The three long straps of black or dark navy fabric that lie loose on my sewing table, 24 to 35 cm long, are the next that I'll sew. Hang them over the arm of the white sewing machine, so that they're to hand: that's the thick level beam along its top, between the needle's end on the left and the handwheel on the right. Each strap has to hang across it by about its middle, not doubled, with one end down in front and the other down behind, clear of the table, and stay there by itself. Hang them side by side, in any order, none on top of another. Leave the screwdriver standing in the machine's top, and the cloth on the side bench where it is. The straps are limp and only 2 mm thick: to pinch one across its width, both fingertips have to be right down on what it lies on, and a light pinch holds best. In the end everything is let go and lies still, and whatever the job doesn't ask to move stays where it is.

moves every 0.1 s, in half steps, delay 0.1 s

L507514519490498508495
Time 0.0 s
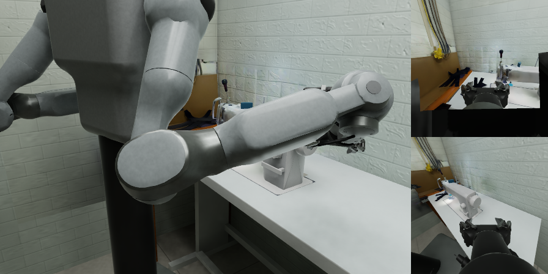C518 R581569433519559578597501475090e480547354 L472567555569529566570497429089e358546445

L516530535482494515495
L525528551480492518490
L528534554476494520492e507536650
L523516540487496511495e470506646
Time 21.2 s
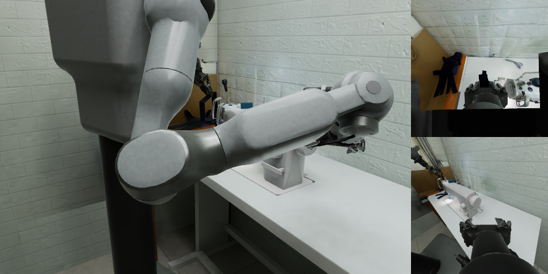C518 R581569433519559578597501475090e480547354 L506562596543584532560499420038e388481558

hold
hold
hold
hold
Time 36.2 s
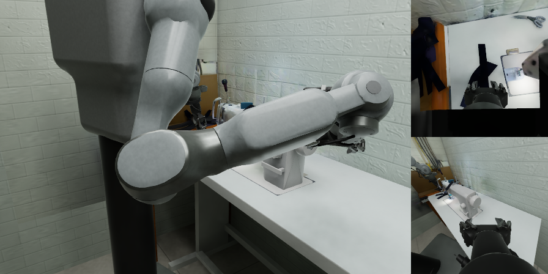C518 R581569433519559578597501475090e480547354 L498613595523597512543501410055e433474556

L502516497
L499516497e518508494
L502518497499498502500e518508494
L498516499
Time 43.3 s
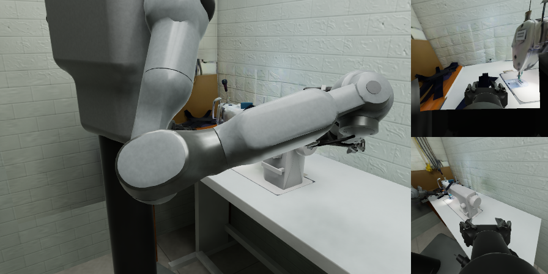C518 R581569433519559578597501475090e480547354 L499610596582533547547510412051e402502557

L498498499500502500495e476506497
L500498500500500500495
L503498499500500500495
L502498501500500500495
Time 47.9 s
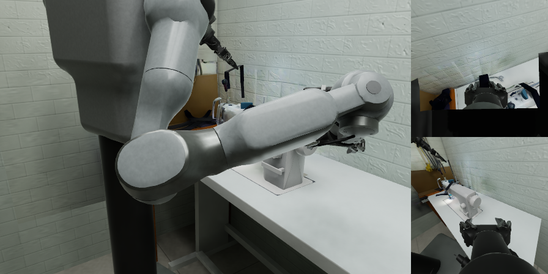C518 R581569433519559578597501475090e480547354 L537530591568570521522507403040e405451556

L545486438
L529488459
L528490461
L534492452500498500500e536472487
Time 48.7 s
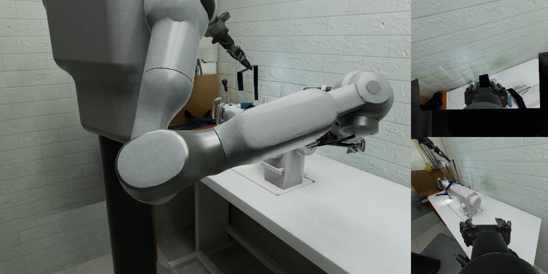C518 R581569433519559578597501475090e480547354 L549529573567571521522508403040e416445553

L543492433e544482485
L528496458e533480485
L527494463501498498500
L534492455
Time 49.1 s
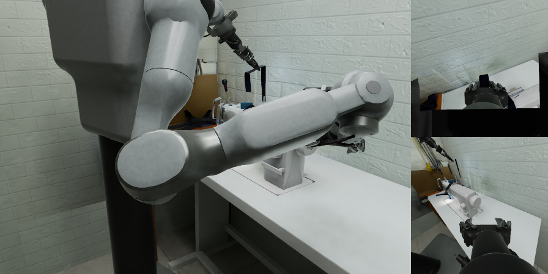C518 R581569433519559578597501475090e480547354 L556528563567571521522507403040e423442550

L543494433
L526496457
L527498460
L534496452
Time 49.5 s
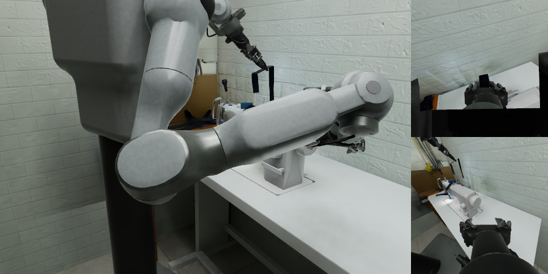C518 R581569433519559578597501475090e480547354 L562528553567571522523508403040e431441548

L545494434500500500500
L528494461
L530494462e528516496
L534496455e535524496
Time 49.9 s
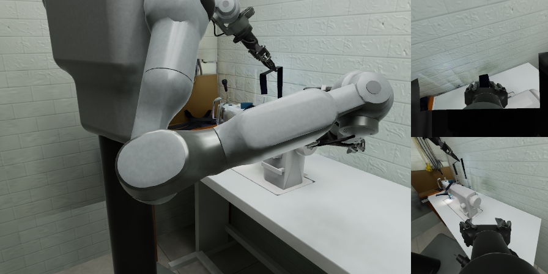C518 R581569433519559578597501475090e480547354 L568527543567571522523508403040e438441545

L543496433
L528494458
L529494464499498497500
L536496456e538526491
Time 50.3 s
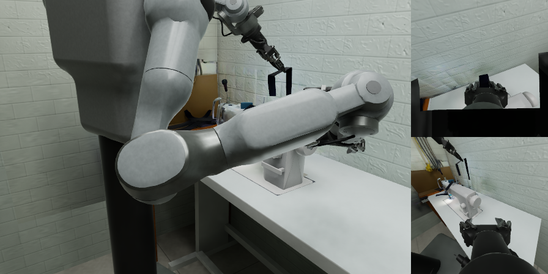C518 R581569433519559578597501475090e480547354 L575527534567571523524508403040e446445543

L542496434e549534485
L528496461
L519502458500498500500
L513510447
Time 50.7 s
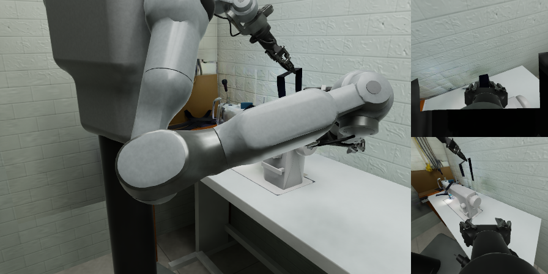C518 R581569433519559578597501475090e480547354 L580527524567571523524508403040e452449541

L516516423e537540490
L494524436498498499500e520552505
L476536439
L471536443
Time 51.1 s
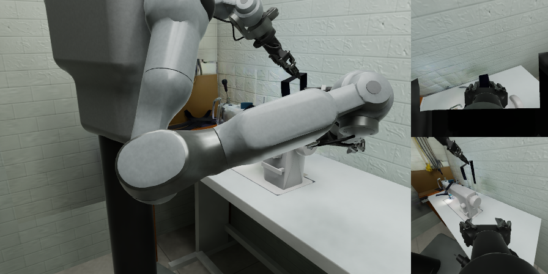C518 R581569433519559578597501475090e480547354 L581531512567570524527508404040e457455539

L468534453499500502500e505546510
L464536459498498503500e502556515
L459536459495498504500
L460528466495498504500
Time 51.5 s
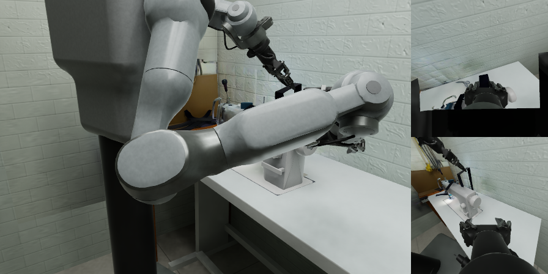C518 R581569433519559578597501475090e480547354 L573540502565572525528508404040e458464541

L458522470498496503500e497542510
L458520472499492502500e499550509
L468528471499494495500
L483532482505496489500
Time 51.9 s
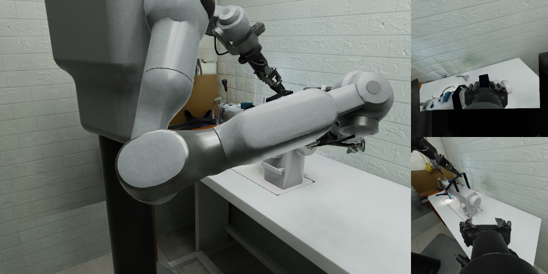C518 R581569433519559578597501475090e480547354 L566544497564572527532507406040e459471542

L486542492507498488500
L491546492507498488500e504558500
L491546495507498488500e503568499
L494548491506498490500
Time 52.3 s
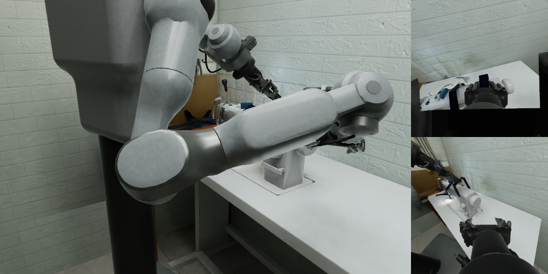C518 R581569433519559578597501475090e480547354 L564551496570564532534509407040e459478542

L495528497503498495500
L495524497503498495500e499540497
L499522502505498491500e497550498
L493532496502498492500
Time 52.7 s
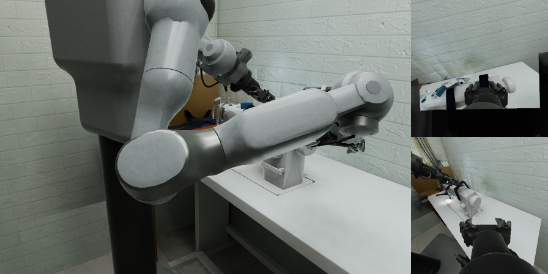C518 R581569433519559578597501475090e480547354 L563558495573558536536511407040e460487541

L497518501
L497514501502498497500
L500512500e492538498
L498518499502500497500e489548498
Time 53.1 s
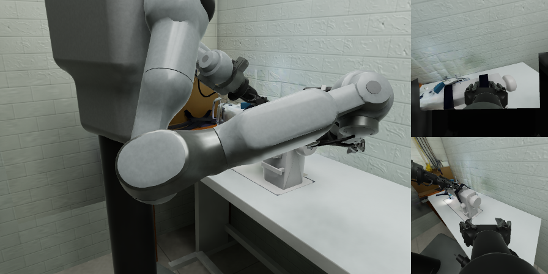C518 R581569433519559578597501475090e480547354 L563561495575554537537512408040e459493540

L499518502500498496500
L498514503503498495500
L498512503
L499508502e489530498
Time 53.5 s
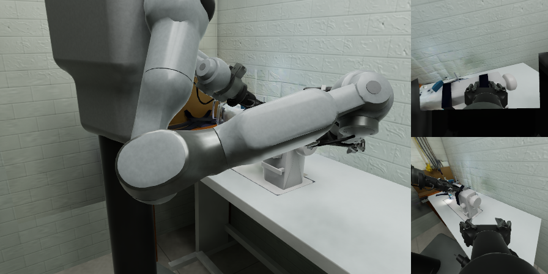C518 R581569433519559578597501475090e480547354 L563563495577552538538512408040e458499540

L499506502e489528498
L498506503
L498506503
L498506503
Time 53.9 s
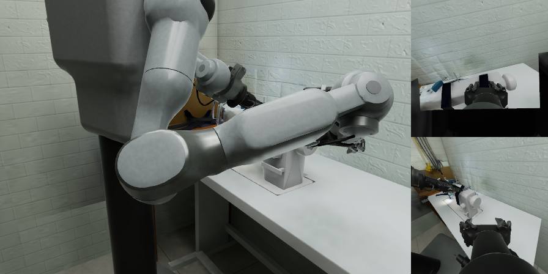C518 R581569433519559578597501475090e480547354 L563563494577551538538512408040e457502539

L498506503
L498506503
L498506503
L496504502
L496502502
L495502501
L495502501e487530499
L495502501500498500514e487530499
L497504501498498499514
L498504499499500502510
L498504499
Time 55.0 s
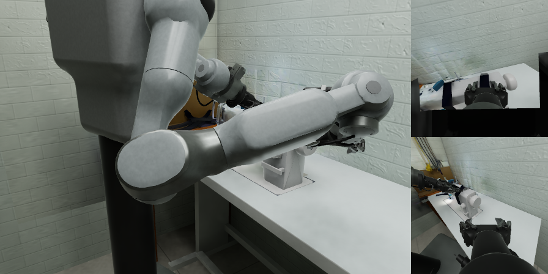C518 R581569433519559578597501475090e480547354 L562563495577551539539512409052e456505539

hold
hold
hold
L487482494
L475462487
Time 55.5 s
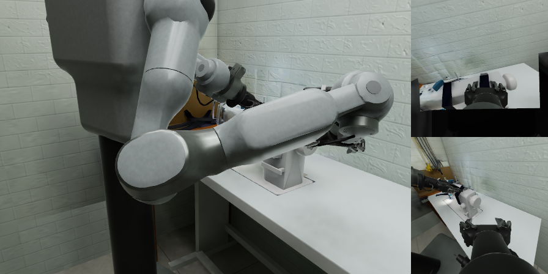C518 R581569433519559578597501475090e480547354 L561563494576552539539512409053e455505540

L457442486498502499500e476504516
L440440487496504502500e465504523
L428462491496504507500
L429474497495506509500
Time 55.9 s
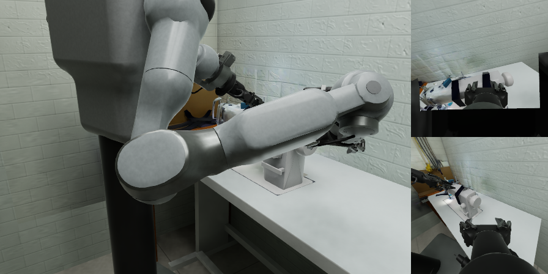C518 R581569433519559578597501475090e480547354 L551555492575555538537512408053e451504543

L430482504495506509500
L457484505498504503500
L461492518497506505500
L452498536495506509500
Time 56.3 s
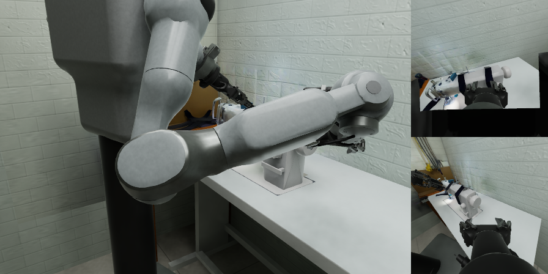C518 R581569433519559578597501475090e480547354 L539553493572561533533511406053e442501549

L444496546497504510500e424454540
L466494526497504505500e458456526
L474498536498504503505
L467506550498506508505
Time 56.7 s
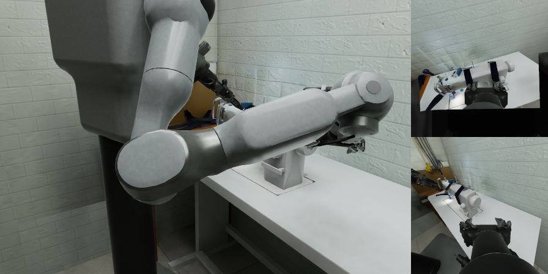C518 R581569433519559578597501475090e480547354 L530554500569566528529510405053e430495555

L461508565497504510500
L476502544
L476504544499502506500
L468508549498506508500
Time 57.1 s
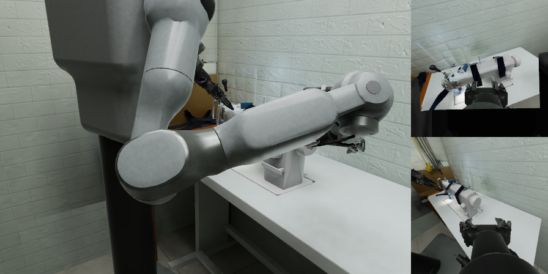C518 R581569433519559578597501475090e480547354 L523557509566571524526509404057e415490559

L463506569498504508500
L475504545499502506500
L478504548499502506500
L469508551498506508500e440462499
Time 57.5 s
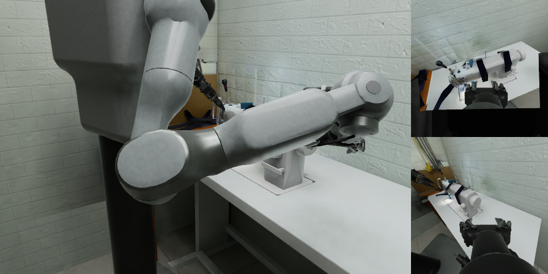C518 R581569433519559578597501475090e480547354 L516559518562576520522508403057e402485560

L463510573498502508500e433454495
L476504551
L474506550500502507505
L468508553497506510505
